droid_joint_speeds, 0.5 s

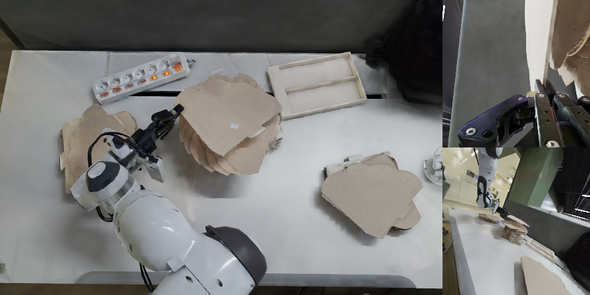R joints 38 52 7 -87 -94 94 49, 677 281 199, 73 -67 -9, -7 6 -100, 5. Camera 255 167 1193, 30 0 -95, 0 -100 0

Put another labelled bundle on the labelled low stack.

[0.10, -0.08, 0.03, -0.16, -0.11, 0.04, 0.06, 1.00]
